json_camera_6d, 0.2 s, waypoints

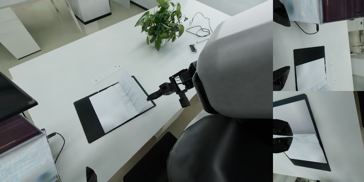R 74 52 772, -68 45 58, -66 -3 -75, 1. L -227 296 457, -38 -29 88, 89 -37 26, 92. Camera 798, 0 -55 -83
{"right": {"position": [0.074, 0.052, 0.772], "rotation": [0.324, 0.892, -0.314, -0.656, -0.027, -0.754], "gripper": 0.001}, "left": {"position": [-0.227, 0.296, 0.457], "rotation": [-0.245, -0.885, -0.396, 0.892, -0.366, 0.265], "gripper": 0.092}}

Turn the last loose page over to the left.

{"right": {"position": [0.063, 0.050, 0.760], "rotation": [0.332, 0.890, -0.313, -0.659, -0.019, -0.752], "gripper": 0.000}, "left": {"position": [-0.227, 0.296, 0.457], "rotation": [-0.245, -0.885, -0.396, 0.892, -0.366, 0.265], "gripper": 0.092}}
